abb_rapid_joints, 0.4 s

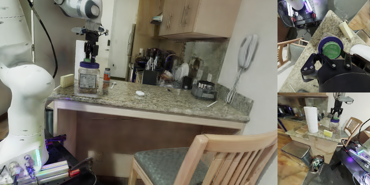R joints 4 -16 23 -121 7 105 32, 413 236 187, -3 0 -100, 18 98 -1, 71. Camera -197 -662 344, 75 60 -28, 65 -74 15
MoveAbsJ [4.0,-15.8,22.6,-121.1,7.1,105.3,32.3], vmax, fine, tool0;
g_MoveTo 70.9;

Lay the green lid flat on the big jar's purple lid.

MoveAbsJ [4.1,-16.3,22.6,-123.0,7.2,108.1,31.7], vmax, fine, tool0;
g_MoveTo 87.0;
